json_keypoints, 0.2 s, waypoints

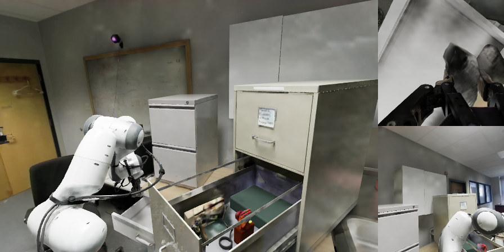R 538 345 97, 20 3 -98, 80 57 18, 37. Camera -171 -547 806, 81 53 -24, 54 -84 -4
{"arm": {"points": [513.9, 341.2, 214.7, 515.3, 328.4, 92.1, 560.6, 360.7, 102.3]}}

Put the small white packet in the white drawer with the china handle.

{"arm": {"points": [528.4, 369.5, 143.6, 549.6, 363.7, 25.2, 565.9, 374.7, 29.2]}}
